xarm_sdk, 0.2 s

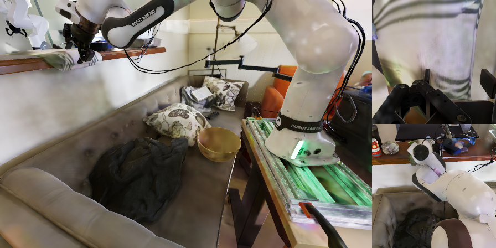R 893 -177 619, 73 -22 -65, -62 18 -76, 70. Camera 319 483 681, 10 -86 -50, -99 -12 0
arm.set_servo_cartesian([892.9, -177.0, 619.2, -130.3, -0.2, -106.4])
arm.set_gripper_position(676)

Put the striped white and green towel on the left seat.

arm.set_servo_cartesian([892.0, -176.4, 619.0, -130.4, 0.2, -106.7])
arm.set_gripper_position(679)
